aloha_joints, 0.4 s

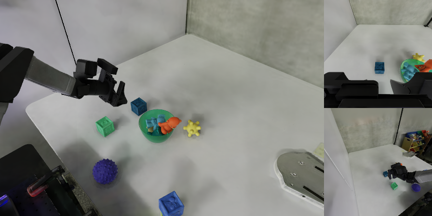R joints 26 134 81 19 21 13, 538 202 133, 86 2 -51, 2 -100 0, 74. Camera 175 -423 724, 52 52 -68, 71 -70 0
[0.447, 2.330, 1.411, 0.340, 0.362, 0.236, 1.00]

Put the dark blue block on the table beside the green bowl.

[0.451, 2.293, 1.402, 0.361, 0.394, 0.246, 1.00]
